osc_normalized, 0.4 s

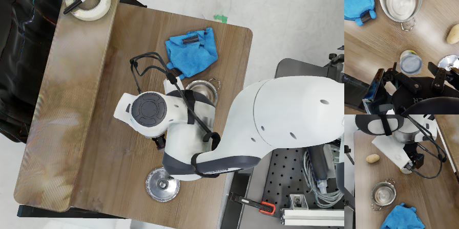R 631 29 60, 1 0 -100, -66 75 -1, 84. Camera 551 118 1175, 4 -12 -99, -95 -30 0

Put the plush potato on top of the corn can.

[-0.439, 0.167, 0.069, 0.001, 0.000, -0.182, -0.85]
